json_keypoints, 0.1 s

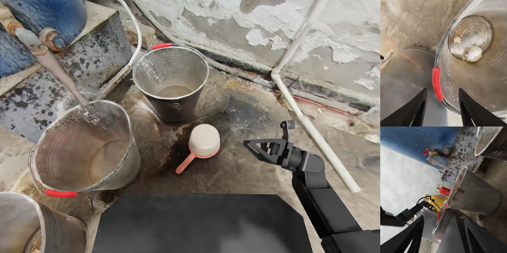R 424 -142 369, 30 94 15, 39 2 -92, 56. L 107 707 370, -12 -3 -99, 31 -95 0, 43. Base. Camera 220 24 823, 50 2 -87, 1 -100 -1
{"right": {"points": [388.2, -255.1, 350.8, 409.4, -142.9, 403.7, 438.5, -141.0, 334.0]}, "left": {"points": [121.7, 711.1, 488.9, 116.9, 677.1, 369.8, 97.3, 736.7, 370.1]}, "base": [0.0, 0.0, 0.000]}

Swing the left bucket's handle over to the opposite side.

{"right": {"points": [388.2, -255.1, 350.9, 409.3, -142.9, 404.0, 438.7, -141.0, 333.7]}, "left": {"points": [121.2, 712.2, 489.4, 114.5, 679.4, 370.0, 95.5, 739.0, 371.1]}}
